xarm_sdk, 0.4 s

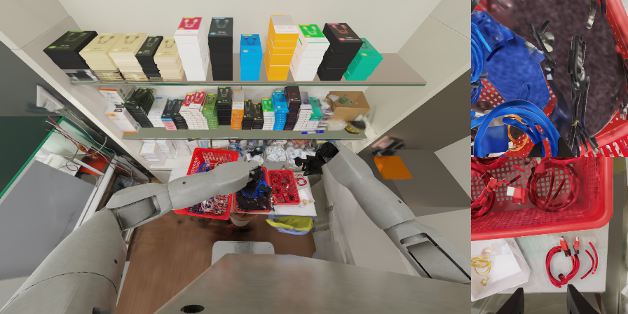R 512 -315 175, -6 19 -98, 100 -5 -7, 27. L 409 -6 169, -6 0 -100, -86 50 5, 10. Base. Head 0 60. Camera 157 61 934, 51 1 -86, 2 -100 0
right.set_servo_cartesian([512.1, -315.3, 175.2, -176.0, -11.0, 86.3])
right.set_gripper_position(258)
left.set_servo_cartesian([408.7, -5.8, 169.1, 177.0, -1.9, -120.0])
left.set_gripper_position(93)
base.move(0.0, 0.0, 0.0)
head.move(0.0, 60.4)

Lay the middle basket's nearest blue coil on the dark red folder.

right.set_servo_cartesian([511.8, -314.7, 174.9, -176.0, -11.1, 86.4])
right.set_gripper_position(267)
left.set_servo_cartesian([401.9, 22.1, 187.3, 177.0, -3.1, -126.9])
left.set_gripper_position(0)
head.move(0.0, 60.5)
